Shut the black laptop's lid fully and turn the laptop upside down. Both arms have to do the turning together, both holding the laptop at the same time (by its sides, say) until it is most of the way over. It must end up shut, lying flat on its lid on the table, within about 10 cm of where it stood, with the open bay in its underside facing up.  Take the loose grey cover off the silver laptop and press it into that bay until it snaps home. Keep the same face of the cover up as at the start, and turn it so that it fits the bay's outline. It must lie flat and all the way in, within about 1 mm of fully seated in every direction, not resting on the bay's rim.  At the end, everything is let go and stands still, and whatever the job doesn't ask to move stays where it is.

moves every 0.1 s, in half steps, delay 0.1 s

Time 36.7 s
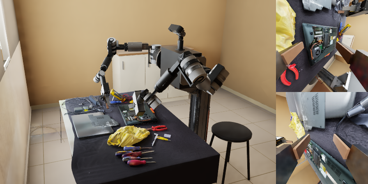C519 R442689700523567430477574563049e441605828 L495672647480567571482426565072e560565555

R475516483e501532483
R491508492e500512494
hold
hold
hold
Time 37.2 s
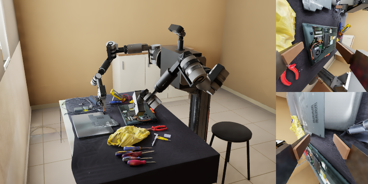C519 R438692696524566429478575562049e441612824 L495672647480567571482426565072e560565555

hold
R504508494499502498473
R508518487499504498473
R511520484500504500491
R511520484
R509518489500502500500e501526496
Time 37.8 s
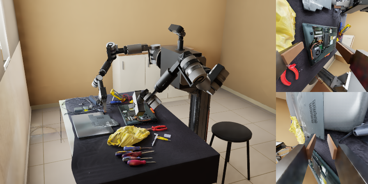C519 R439695693523566428480575562024e441614822 L495672647480567571482426565072e560565555

R506514487e501526497
R506512485
R505510488
R502508493
R501504496
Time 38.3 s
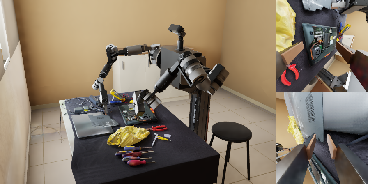C519 R441699690522566428480575563023e442619820 L495672647480567571482426565072e560565555

R501502497
R502500499500500500477
R500500500500500500477
R500500500500500500495
hold
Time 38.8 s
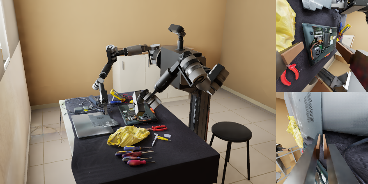C519 R441699689522566428480575562005e442620820 L495672647480567571482426565072e560565555

hold
R500488500488500495496
R499474498474500492496
R500482500479502492496
R501484502492502496497
R501476502
